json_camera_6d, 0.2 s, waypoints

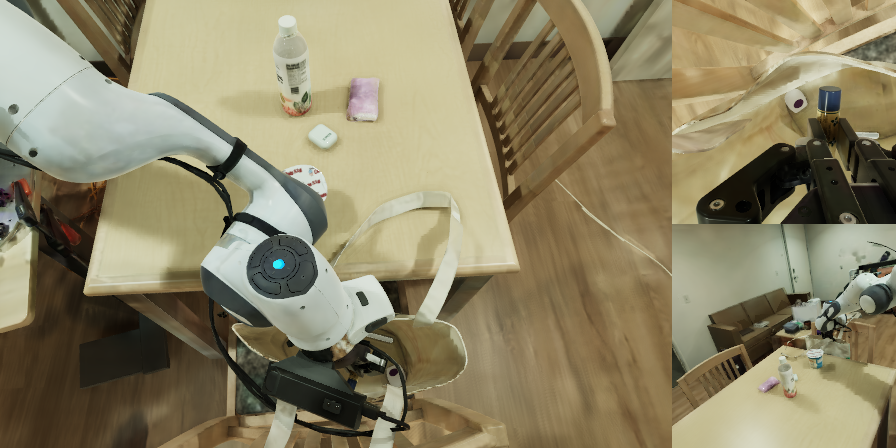R 32 231 696, 25 56 79, -90 -17 40, 15. Camera 707, 0 -45 -89
{"arm": {"position": [0.032, 0.231, 0.696], "rotation": [-0.353, 0.814, -0.462, -0.902, -0.166, 0.398], "gripper": 0.015}}

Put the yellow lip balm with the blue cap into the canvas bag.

{"arm": {"position": [0.031, 0.233, 0.696], "rotation": [-0.358, 0.812, -0.462, -0.901, -0.170, 0.399], "gripper": 0.000}}
